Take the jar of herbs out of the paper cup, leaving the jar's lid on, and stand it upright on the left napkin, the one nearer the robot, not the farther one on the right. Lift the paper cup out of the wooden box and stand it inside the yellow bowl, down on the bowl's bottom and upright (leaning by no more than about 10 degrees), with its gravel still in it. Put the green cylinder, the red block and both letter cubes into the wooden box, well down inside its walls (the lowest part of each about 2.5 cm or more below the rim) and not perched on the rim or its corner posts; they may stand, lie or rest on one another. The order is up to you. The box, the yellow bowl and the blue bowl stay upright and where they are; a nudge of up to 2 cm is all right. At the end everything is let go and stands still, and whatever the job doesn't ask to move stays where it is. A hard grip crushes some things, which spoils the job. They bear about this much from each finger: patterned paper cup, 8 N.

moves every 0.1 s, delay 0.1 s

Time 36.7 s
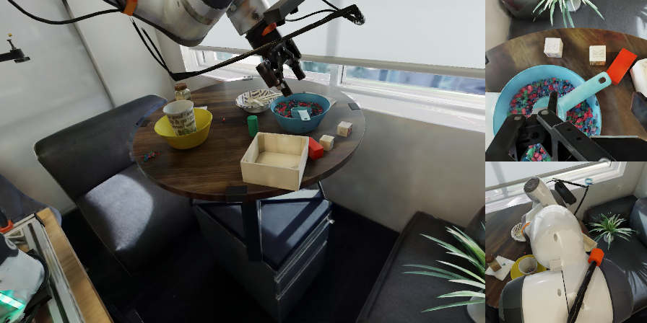C538 R527567399550585486446518418071e400481343

R552529505510496506485
R550530506510497506494
R546530506510497505500
R540527507509497505500
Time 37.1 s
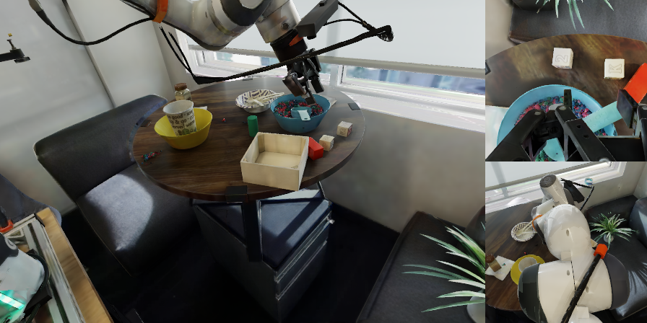C538 R539574397545589492446520418051e409489343

R534523507508497504500
R528519507508498503500
R523515507507498503500
R519512506506498503500
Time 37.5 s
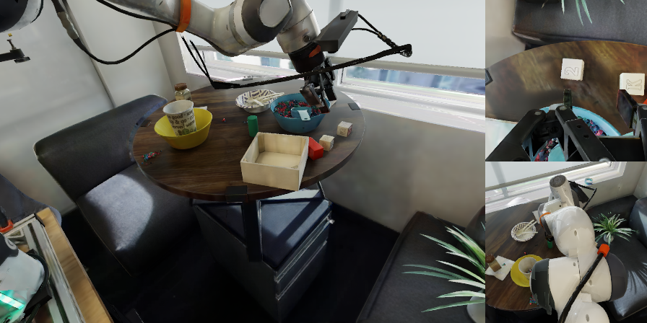C538 R547580397543590497447522418050e416497343

R516511506506498503500
R514510504505499503500
R513511503505499504500
R512511502505499504500
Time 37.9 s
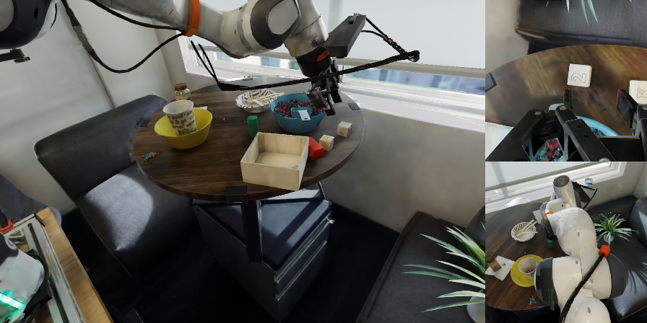C538 R550582398542591500448524418050e419501343

R511510503505499504500
R509508503504499503500
R507506503504499503500
R504505503503499503500
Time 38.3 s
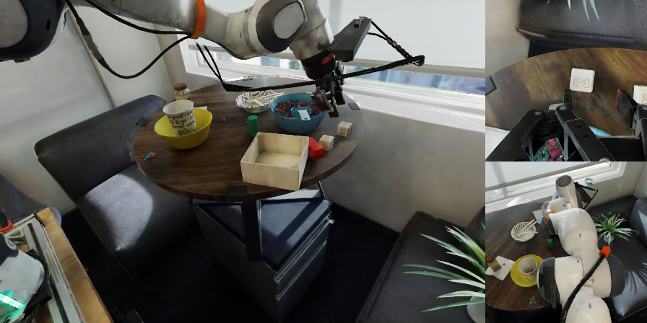C538 R552584398542591501448525418050e421504343

R503505503503500503500
R503504502503500503500
R503505502503500503500
R503504502503499502500
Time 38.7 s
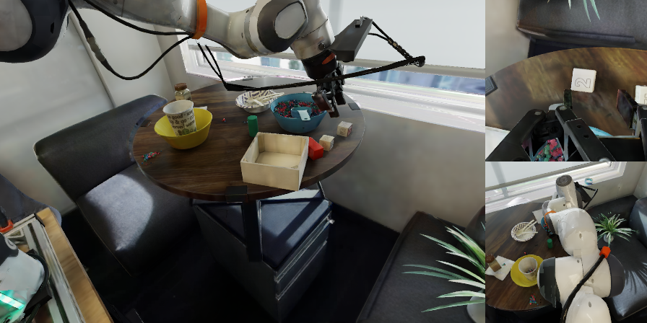C538 R552584398541591502448525418050e422505343

R503503501
R502502500
hold
hold
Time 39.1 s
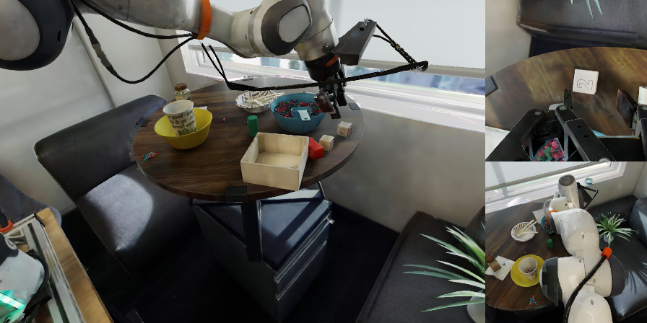C538 R554585398539592504448526419050e423507342

R498499501
R498499501
hold
hold
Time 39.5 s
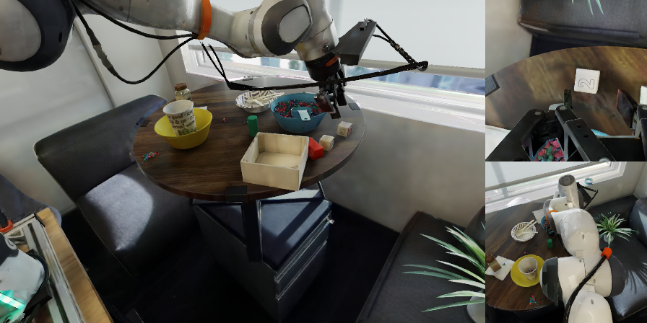C538 R554585399539592504448526419050e423507342

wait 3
R503510500
R508521500
R512528501
R516532501
R517528502
R517523501
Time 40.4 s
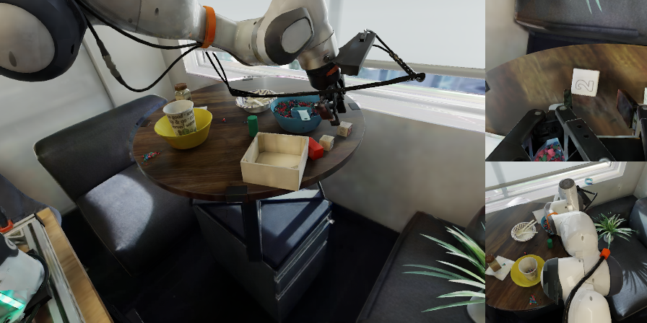C538 R554592399538593504448525419050e425511343

R516517501
R515512500
R513509500
R512507499
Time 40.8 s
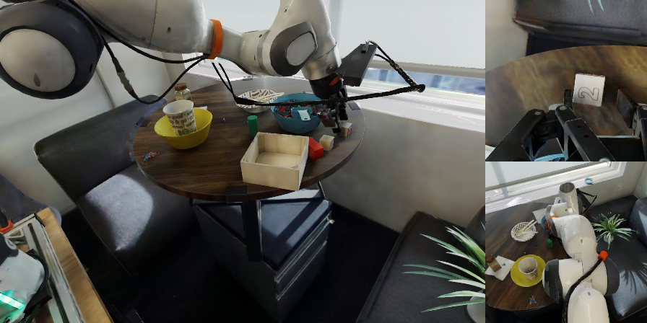C538 R556597400538592504448525419050e427517344

R510506499
R508504498
R506503498500500499460
R506502498500500499460
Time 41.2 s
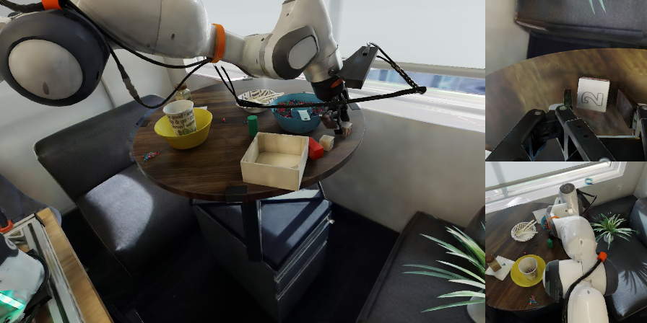C538 R558598400538592504448525419049e428519344

R505501498500500499460
R505502498500500499463
R498491493500500500469
R491479489500500500469
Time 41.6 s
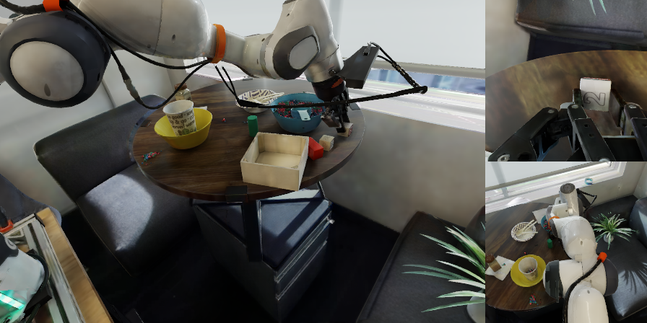C538 R558598400539592504448526419032e428519344

R483469485499508501469
R475460482499515503490
R467458479498523505490
R461459478498527507490
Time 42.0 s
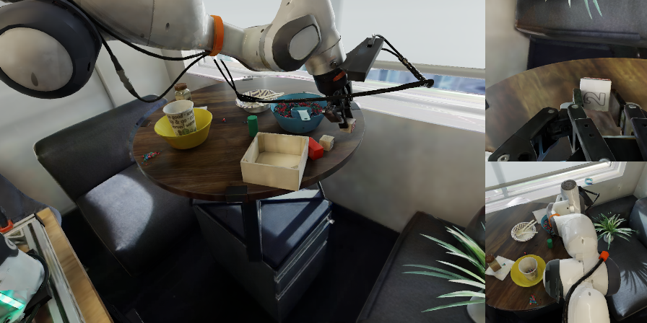C538 R558592397539592502443526422032e426515343

R458464476497529507490
R457469475498530507490
R455475472498531506490
R454479470498531506490
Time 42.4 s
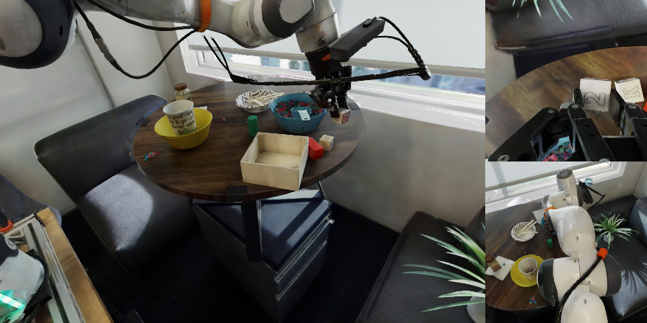C538 R550581391532594491423520439032e422507344

R453484469498531506490
R451487469498531506490
R451490469498531506490
R450493468498531506490
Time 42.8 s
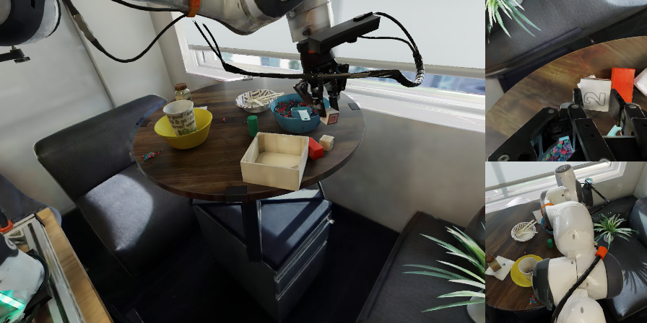C538 R540577383522596481408514462032e418501344

R450495468498531505490
R450496469498531505490
R450496469498531505490
R449496470498531505490
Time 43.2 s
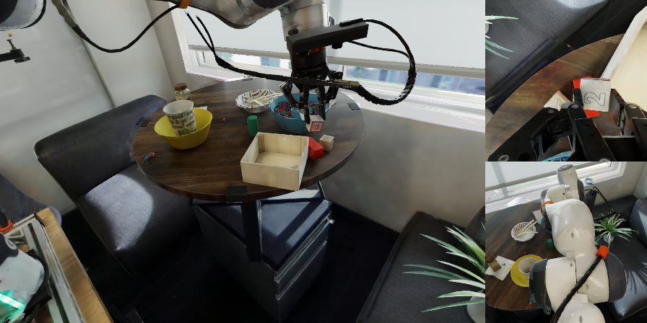C538 R530577375510596474401507489032e415496343

R450499470498530505490
R451502471497530505490
R453512472497528504490
R455520474498524503490
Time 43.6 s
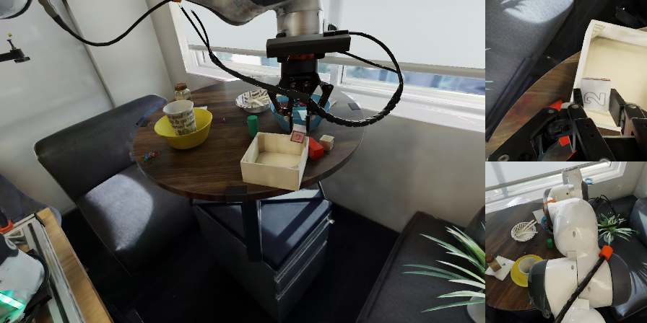C538 R520578367496596471401501517032e413492342

R463518480498518502490
R470520485499512500490
R478520490499507498490
R482519493500505497490
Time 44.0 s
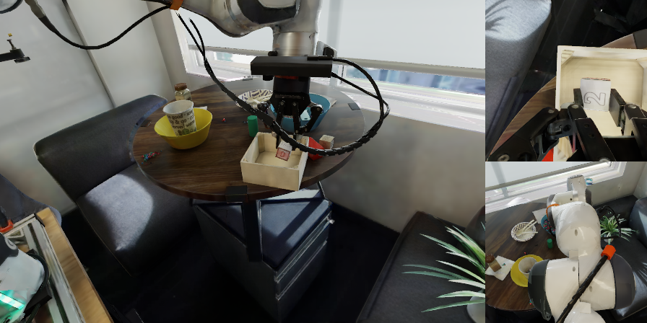C538 R512585361488595471405497531032e412490341

R484516494500504497490
R487513496500503497490
R489510497500503497490
R491507498500503497490
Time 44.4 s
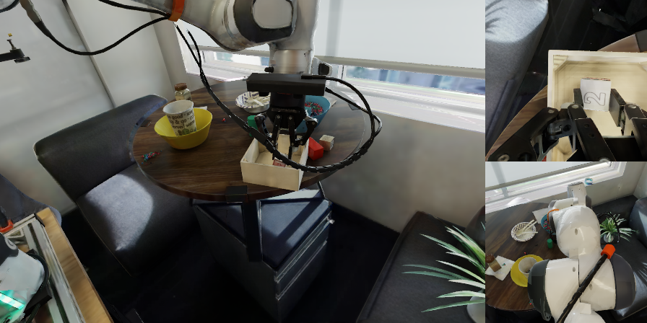C538 R510592360487595471405497533032e412490341

R492506498500503497490
R493504498500503497490
R494505499500503497490
R494506499500503497490
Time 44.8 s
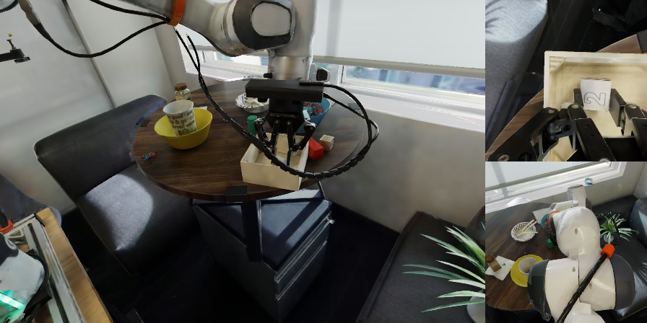C538 R509594360487595471406497533032e412490341

R495506499500503497490
R495505499500503497490
R495503500500503497490
R496502500500503497490
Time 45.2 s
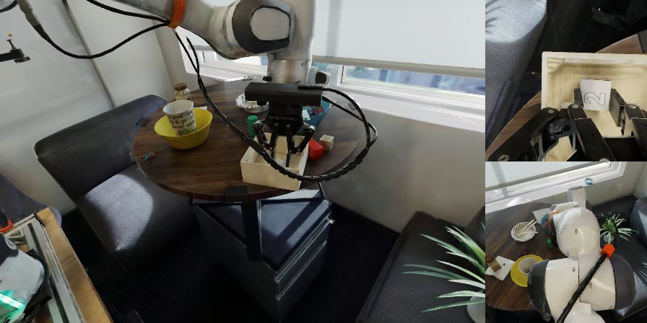C538 R509595360487595471406497533032e412490341

R496501500500503497490
R496501500500503497490
R496501500500503497490
R496500499499502497490
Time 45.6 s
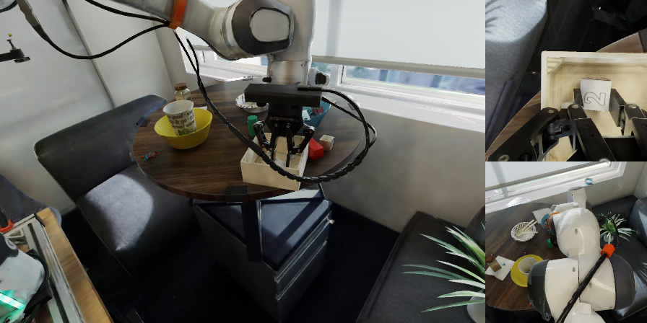C538 R509596360487595471406498534032e411490341

R495498499
R496497498
R497497497
R499497497
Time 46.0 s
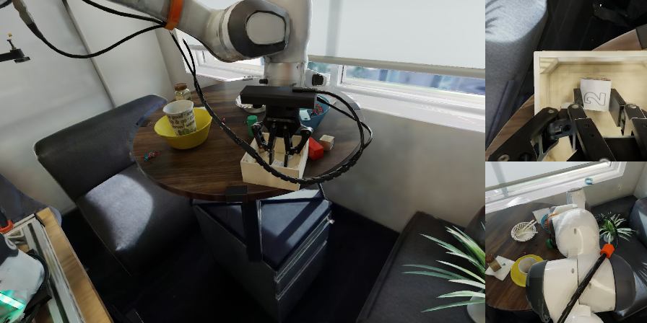C538 R508596360489595472407499536032e410489341

R501497497
R502498498
R502500499
R502501500
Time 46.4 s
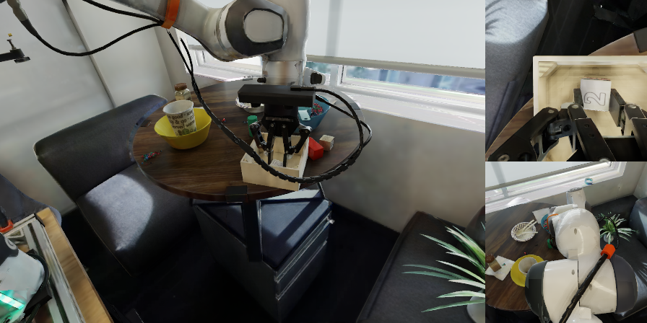C538 R507596360489595471406500535032e410488340

hold
hold
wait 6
R502501500500500500514
R502501500500500500508
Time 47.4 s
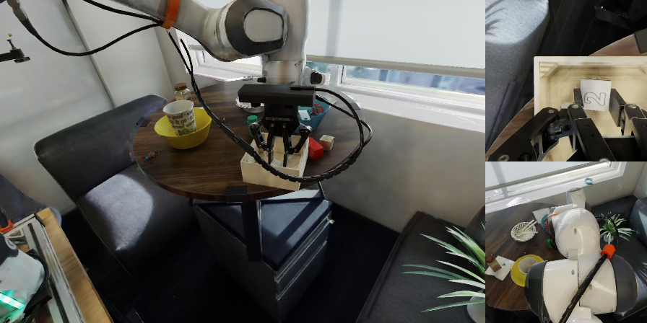C538 R507595359489595471406500535032e409488340

R503484501500500500508
R505467502
R512454506506503500500
R516445509512506501500
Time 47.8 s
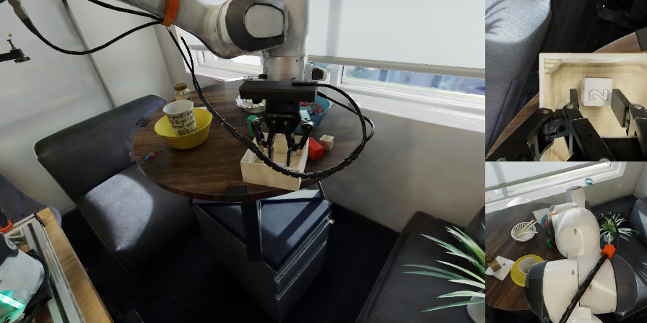C538 R509592360491595471406501535039e410488340

R524451513519509501500
R530461516524510501500
R523476513520507502500
R527489517521506502500
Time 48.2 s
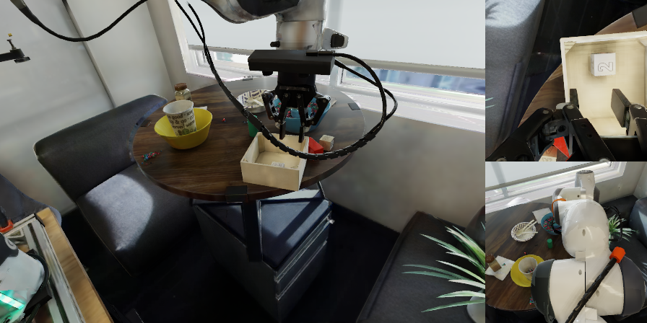C538 R517579363491599486410498544039e411488337

R532499523522506502500
R527503522518504502500
R533506522520505501500
R536506523522506500500
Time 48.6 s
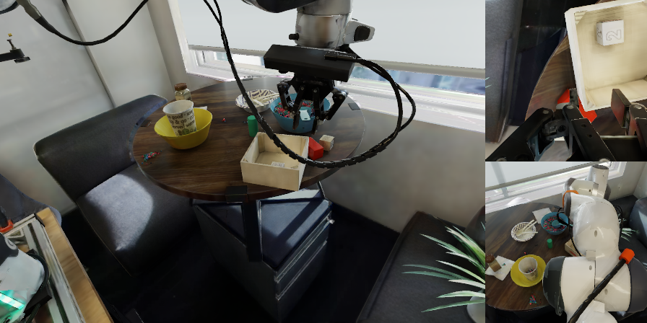C538 R524577368491600504414490551039e416492334

R531504521519504500500
R533506518519504499509
R531507518518504499509
R529508519518504498507
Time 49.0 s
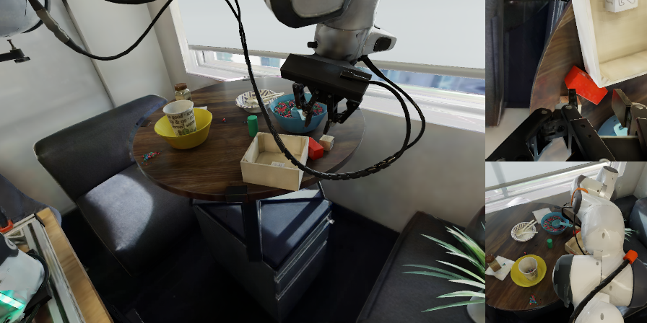C538 R532580372491598520419481555045e422498331

R527507516516503498500
R522506514514502498500
R519505512512501498500
R516503511511500498500
